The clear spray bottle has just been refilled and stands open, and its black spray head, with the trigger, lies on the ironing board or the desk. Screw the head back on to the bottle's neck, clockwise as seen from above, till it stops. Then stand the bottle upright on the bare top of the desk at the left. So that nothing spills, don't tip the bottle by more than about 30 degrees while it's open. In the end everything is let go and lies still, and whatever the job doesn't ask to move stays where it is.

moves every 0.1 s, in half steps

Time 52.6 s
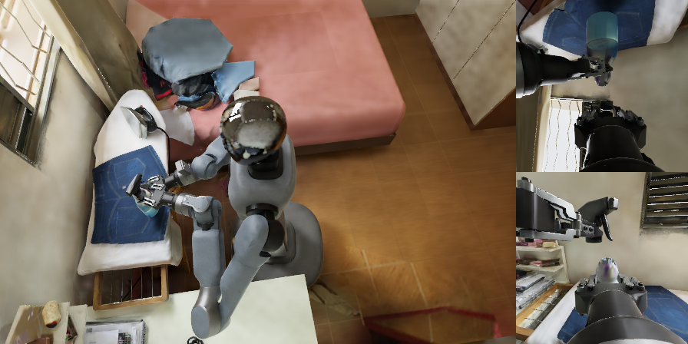C565 R382801363409523466465500594049e496814462 L388776362407518532468502405032e466792254

R539472455496494502490e499512480
R510490492
hold
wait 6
L498516498
L498528498
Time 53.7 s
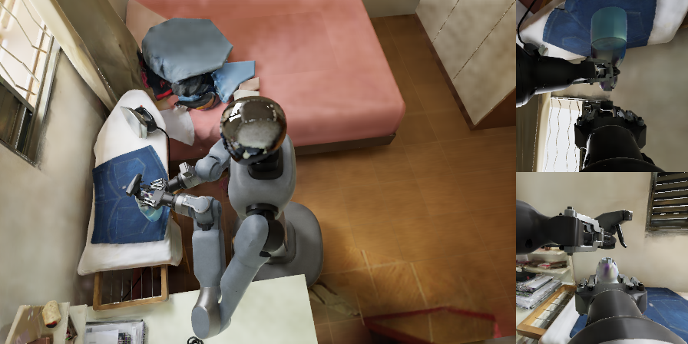C565 R385798360409522464464501593049e496815460 L388777362407517532468502405032e467792253

L500530498
L500524498
L500520498
L500516498
L500512500
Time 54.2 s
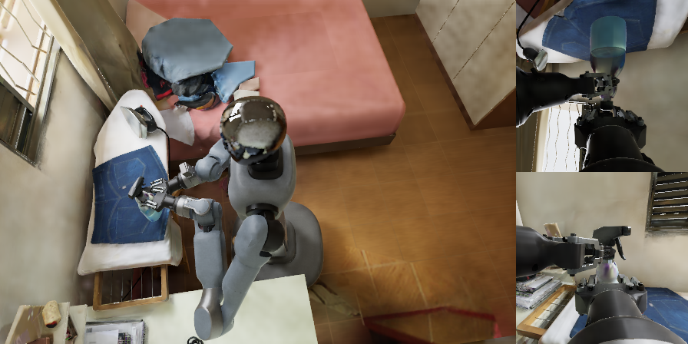C565 R385798360409522464464501593049e496815460 L388782362407517532468502405032e469792252

L500512498
L500514498
L500516498
L500512498e514508498
L500514498e514508500
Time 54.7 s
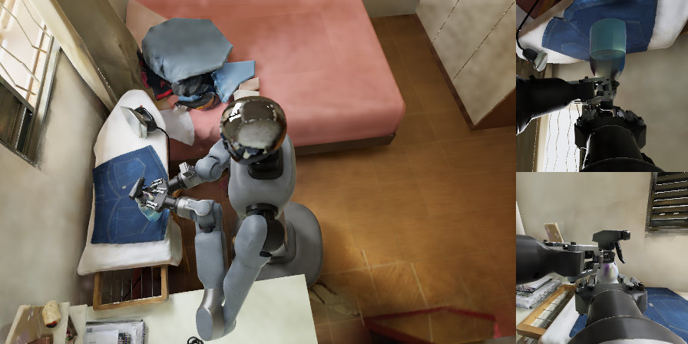C565 R385798360409522464464501593049e496815460 L388784362407517532468502405032e471793252

L498516498
L498514498
L500512498
L500512498
L500512498
L500510500
L500508500
L500510500
L500510498
L500510498
L500508498
L500508500
L500510500
L500510500
L500510498
R500498496500484500490 L500510500498518498490
R502498494500468500490 L500510502498534498490
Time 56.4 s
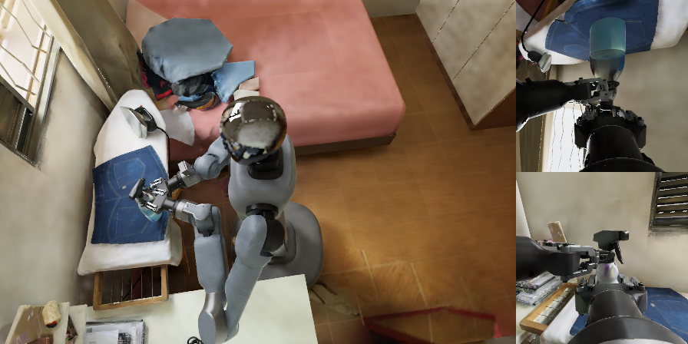C565 R385799360412523458457501590049e495811465 L388785362410516540460502408032e474788246

R504496494500462502490 L502506502498538498490
R502496494500462502490e477422585 L502506502498536498490
R504498494500462500490e474422575 L502508502498538498490
R504496494500462500490 L502506502498538500490
R502496496498476500490 L500508500498522498490
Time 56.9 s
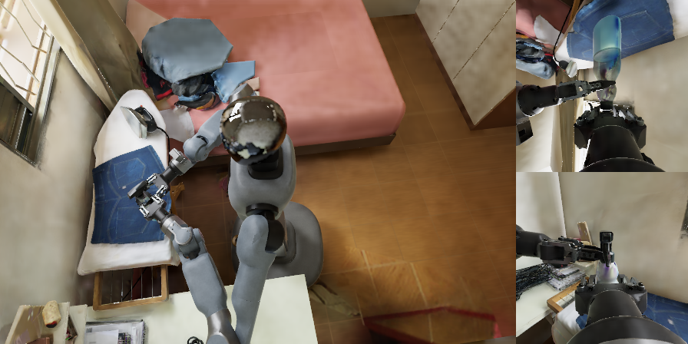C565 R386799359429523433431500573049e491795483 L388785363426517565434501425032e484770232

R500496498498492500490 L500506500500506498490
R500496498 L502506500
R500496496 L502506500
R502496496 L502508500
R502496498 L502508500
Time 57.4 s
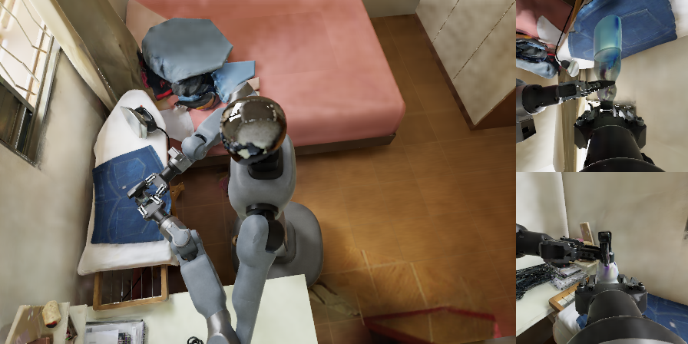C565 R385799358431523431429500571049e490793484 L388784363428516567432502427032e485769232

L504508502
L504508502
L504508500
L504508500
L504508502
L502508502
L502510500
R502498496500486500490 L504510502498516498490
R504498494500470500490 L504510504498530498490
R504494496498464502490 L502506502498536498490
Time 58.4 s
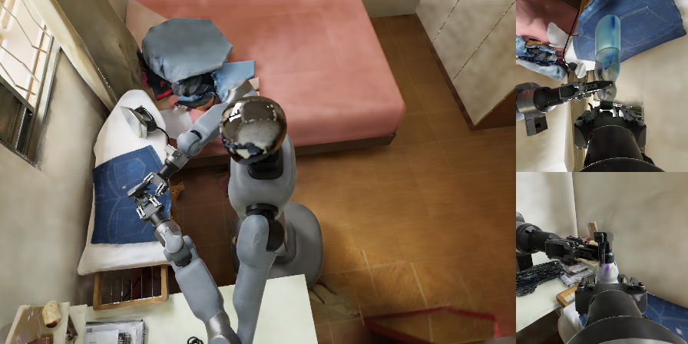C565 R386799358439523424422500563049e489790486 L388785363435517574425502434032e486766231

R504496496498464502490 L502506502498536500490
R502498496498464500490 L502506502500536500490
R502498496498464498490 L502504502500536500490
R502500496500464498490 L500504502498536500490
R500500496498466500490 L498502502498534500490
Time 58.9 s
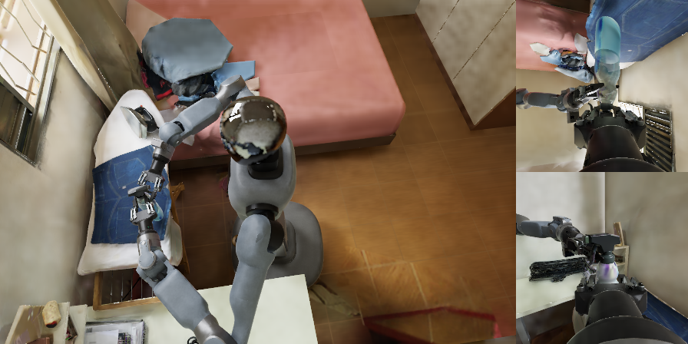C565 R388799357471523407404500530049e479786486 L390785363467517593406502466032e481765232

R498500498498466500490 L498504502498534500490
R500502498500466498490 L498506502498536500490
R498502498500466498490 L496506502500536500490
R496502498498466498490 L496506502500534500490
R494502498498468496490 L494506502498532500490
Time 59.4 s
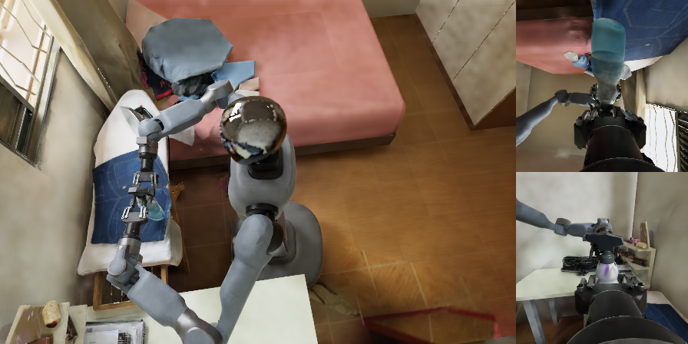C565 R391798356504522403400499496049e464786479 L391785363500517599400502499032e467769239

R494502498500468496490 L496506504498534500490
R494502498500468498490 L494506502498534500490
R492502498500468496490 L494506502498534502490
R490502498500482496490 L492506502498518502490
R486502500e484488495 L490506502
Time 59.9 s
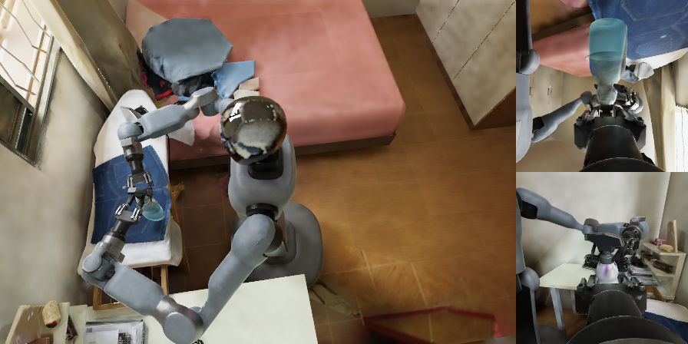C565 R392798355528523407404499471049e450784469 L391785363524517596403502524032e453770249

R494504500e498492506 L498506502
R494502502 L498504502
R494500502 L498504502
R494500502 L498504502
R494500502 L498504502
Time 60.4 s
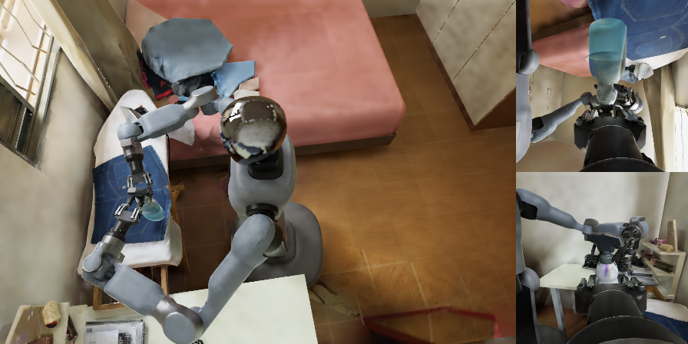C565 R391798355528522407404499471049e450783469 L391785363524517596403502524032e453770249

R496502500 L500504502
hold
hold
hold
hold
R498500500500502500536
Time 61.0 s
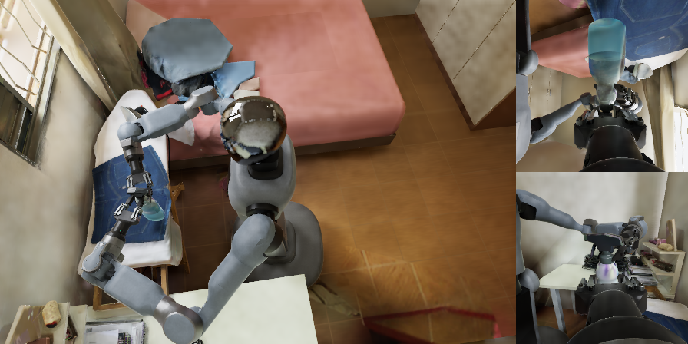C565 R391799355528522407404500471049e450783469 L391786363523517596403502523032e453770249

R498500500500502500536
R500500502500500500531
R500510504502500500512 L500486500
R500510504 L500486500
R500508502 L498490500
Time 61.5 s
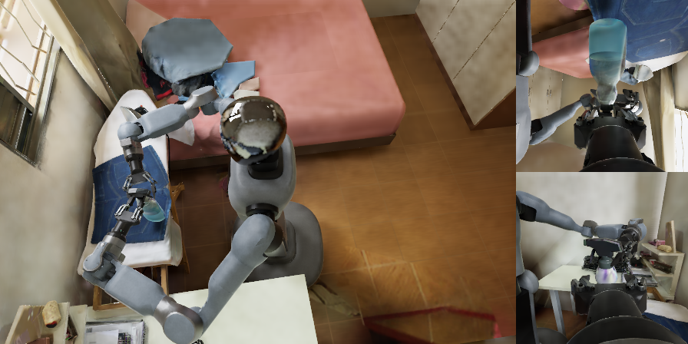C565 R391798355528521406404500472084e450783469 L391787363523518595403502523032e453770249

R500506502 L498494500
L500496500
R496500510
R495498518
R493496520
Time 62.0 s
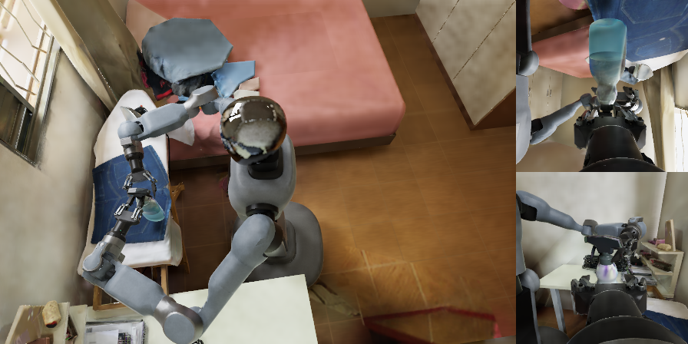C565 R391798357528522406404500472084e450783470 L391786363524518596403502524032e453770249

R493492518e494474514
R493492516e493470516
R495498516
R496498512
R496498512
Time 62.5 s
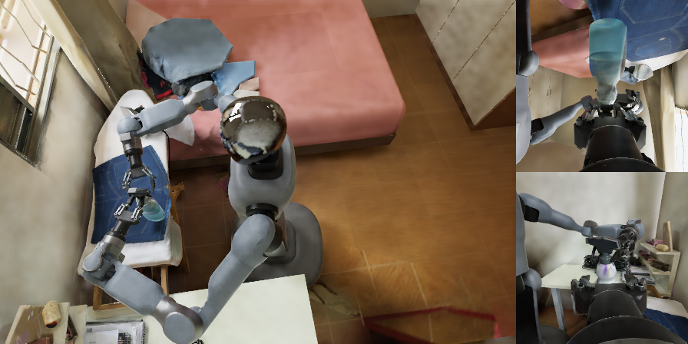C565 R389797361527522406404500472084e450779472 L391786363524518596403502524032e453770249

R496496510e494478508
R496496510e494474510
R496498510
R496498510
R496498510
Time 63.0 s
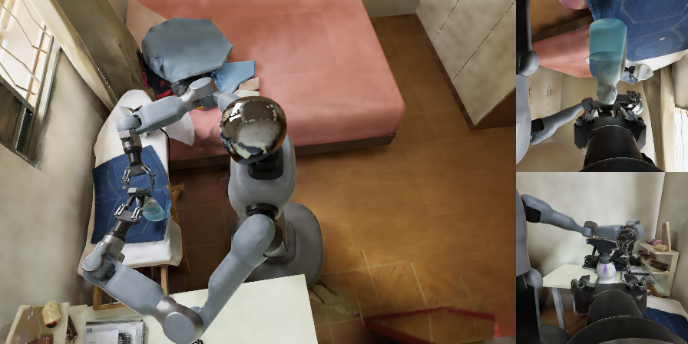C565 R389796363527522406404500472084e449775474 L391786363524518596403502524032e453770249

R496498510
R496496510e494478508
R496496510e494474510
R496500510
R496498508
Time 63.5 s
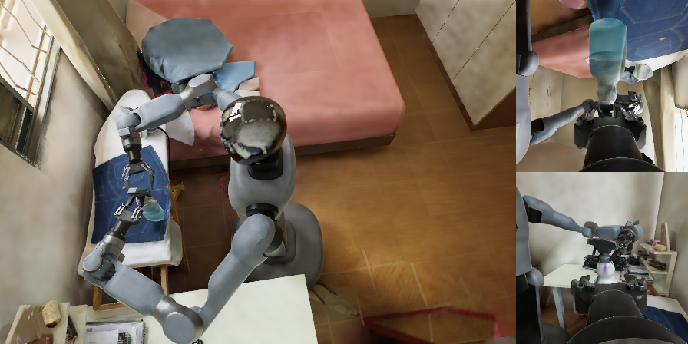C565 R388796366527522406404500472084e448772475 L391786363524518596403502524032e453770249

R498498506
R498498504
Re496488502
Re496488502
hold
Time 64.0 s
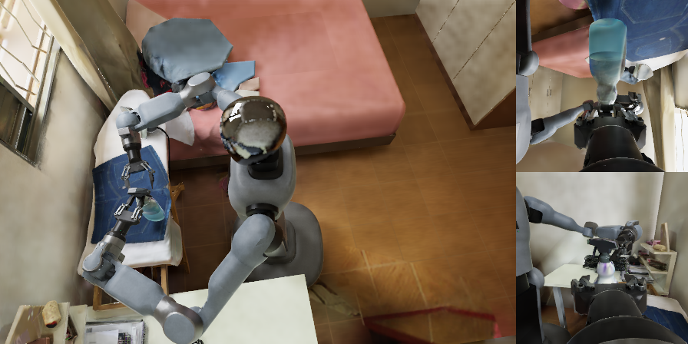C565 R388796366528522406404500472084e448771476 L391786363524518596403502524032e453770249

hold
hold
hold
L500500492e502496496
L499502468496496500490e513482482
L498506434490492502490e531462459
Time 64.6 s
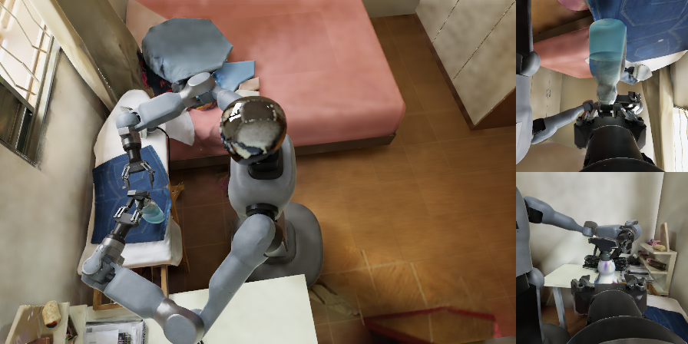C565 R388796366527522406404500472084e448770476 L391786361523518596403502523032e454768248

L501506402488488502490e550446442
L506502380488484502490e570434434
L513500361486480502490e592428431
L523494349488474500490e612428434
L535488347494470500490e628432442
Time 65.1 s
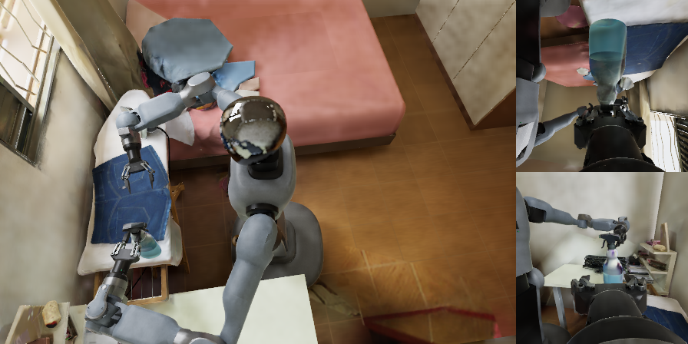C565 R388796366527521406404500472084e448770476 L394784324503529596400501503032e478751231

L547486350498470500490e639440455
L553484362502468500490e643454471
L558480376506468500490e644468483
L561482396510470500490e634480498
L557486416512472500490e620490506
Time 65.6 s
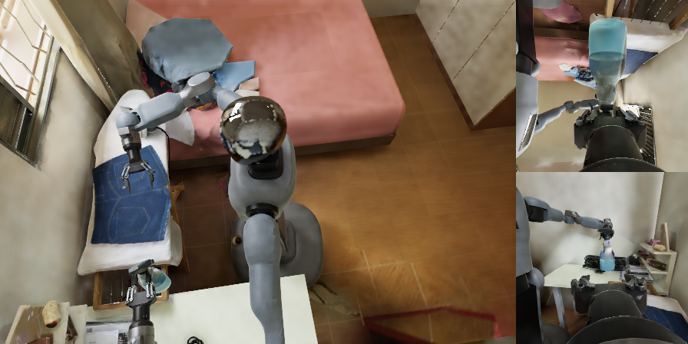C565 R388796366527521406404500472084e448770476 L407779291475524594403501474032e512741225

L550490436512476502490e602500513
L537490459510482502490e574506514
L523496479506490500490e542504509
L510500494e516502503
hold
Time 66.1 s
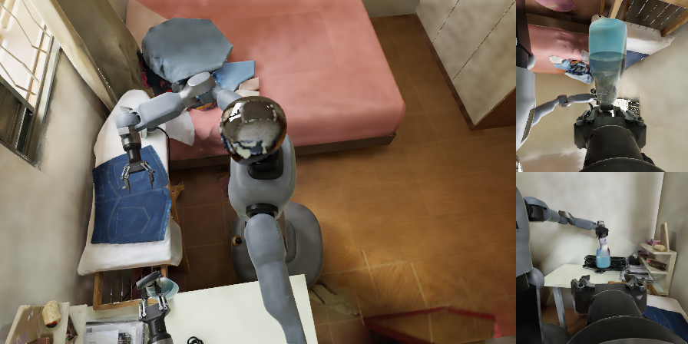C565 R388796366527521406404500472084e448770476 L414777283465518592407502464032e527741227

hold
L500506500
L500506500
hold
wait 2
L504514490500494500490e512500504
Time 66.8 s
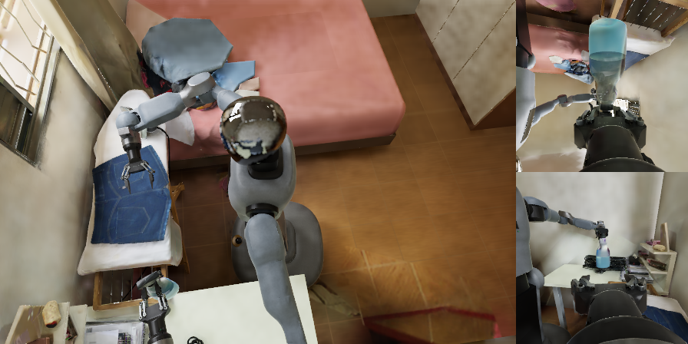C565 R388796366527521406404500472084e448770476 L414778283464518591407502463032e529741228

L513548464498480500490e548500512
L534590435496462498490e591502529
L557614418496448496490e622502548
L577614421498442498490e636504566
L588602437502442500490e631504578
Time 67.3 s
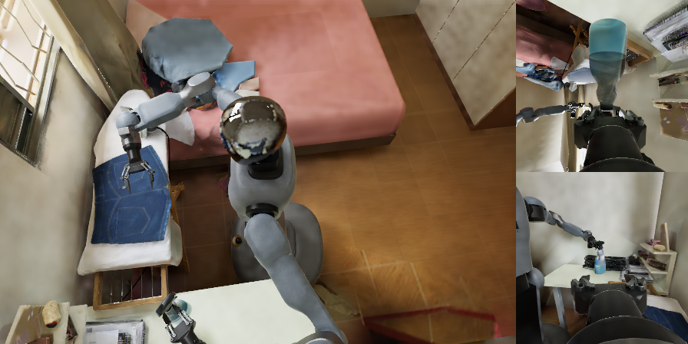C565 R388796366527521406404500472084e448770476 L426802264429521568431500428032e552742238

L587580459506446502490e613504580
L569554478506458504490e586504573
L544528495504476502490e550504546
L514506504502492502490e519502519
L502496506
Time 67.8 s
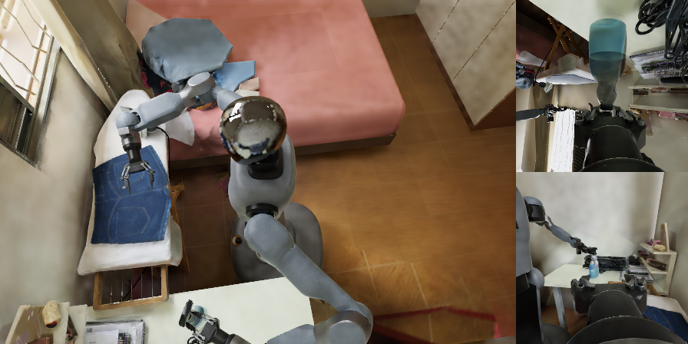C565 R388796366527521406404500472084e448770476 L438812258414518547452502412032e569743251

L500498504
L500498502
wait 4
L500512500
L500526500
L500526500e513548520
L500516500e521556529
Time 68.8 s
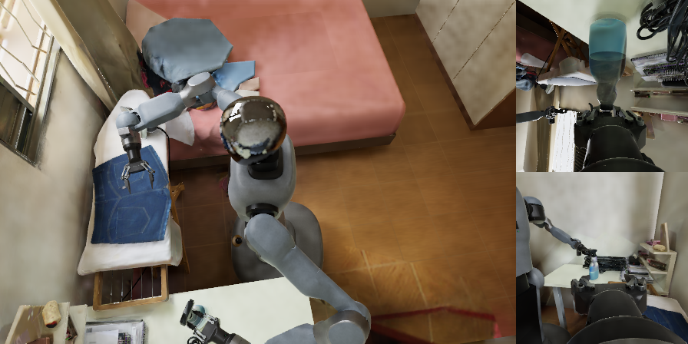C565 R388796366527521406404500472084e448770476 L439816259414519548451502413032e569747251

L498506496
L498508498
L500512500e511532518
L500510500e513538524
L500504498
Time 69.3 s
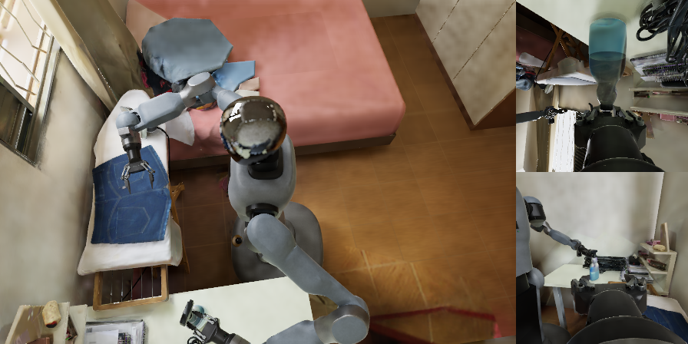C565 R388796366527521406404500472084e448770476 L438817259414517548452502412032e572756256

L502504498
L502506500500498498514
L502506500500498498511
L502504500500500498509
L502504500
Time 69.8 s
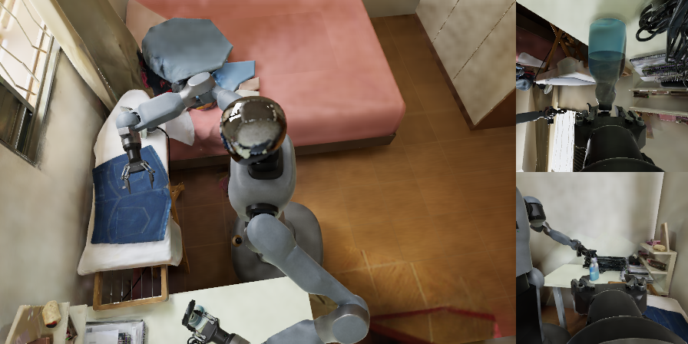C565 R388796366527521406404500472084e448770476 L438817259414517547452502412042e572756256

hold
hold
hold
L522496489
L537490481
L537488475
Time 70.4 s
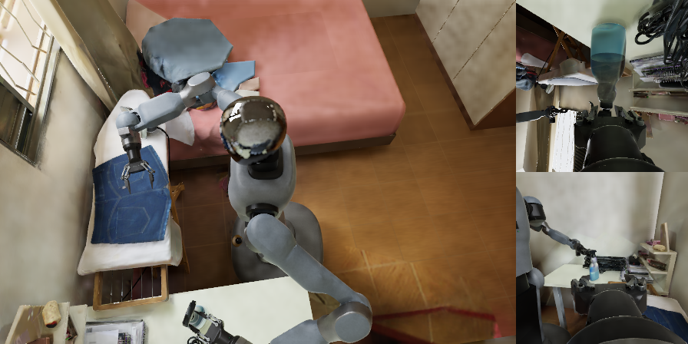C565 R388796366527521406404500472084e448770476 L443816257414518548452503412042e574755258

L519492483e517518527
L518494487e517526529
L516488487
L518492485
L516494489
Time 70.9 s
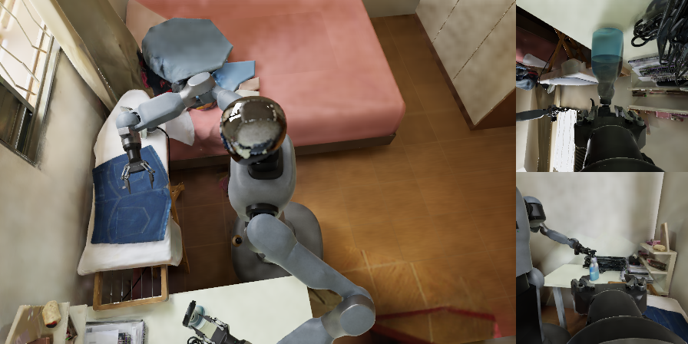C565 R388796366527521406404500472084e448770476 L447815254414518548452502412042e577757262

L514496492e509516518
L510496492e509520520
L506494492
L506494494
L508496494
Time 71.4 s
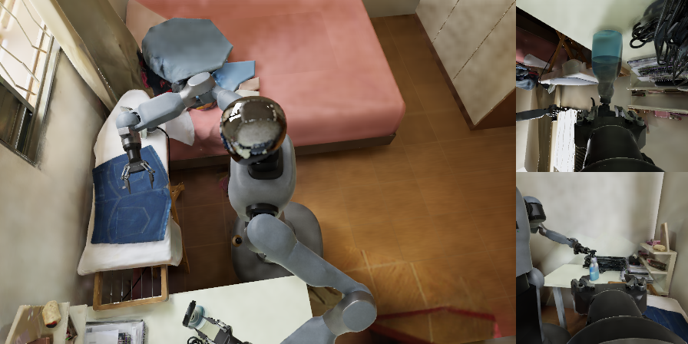C565 R388796366527521406404500472084e448770476 L450814253414518548452502412042e578759265

L508496494
L506498494e504510510
L502498496e502512510
hold
hold
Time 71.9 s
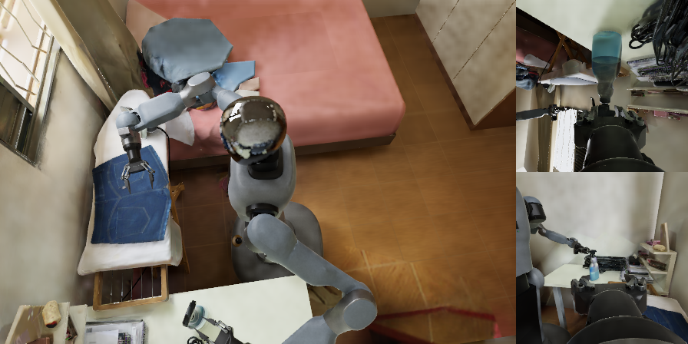C565 R388796366527521406404500472084e448770476 L451814252414518548452502412042e579760266

hold
hold
hold
hold
hold
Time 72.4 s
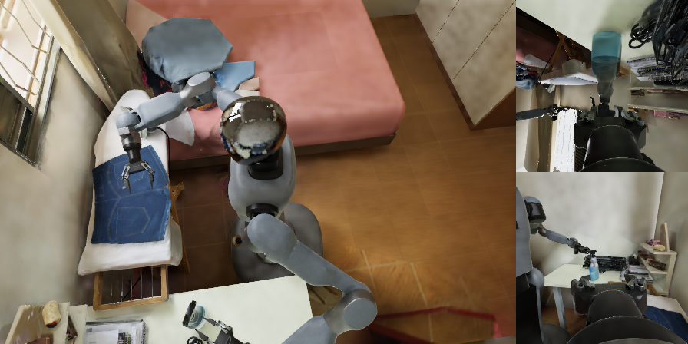C565 R388796366527521406404500472084e448770476 L451814252414518547452502412042e579760266

hold
hold
hold
hold
hold
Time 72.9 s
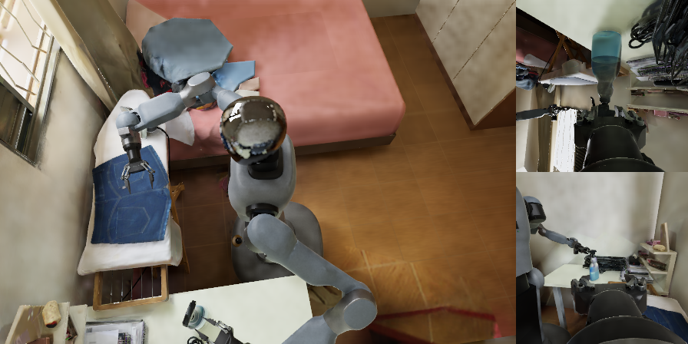C565 R388796366527521406404500472084e448770476 L451814252414518547452502412042e579760266

done
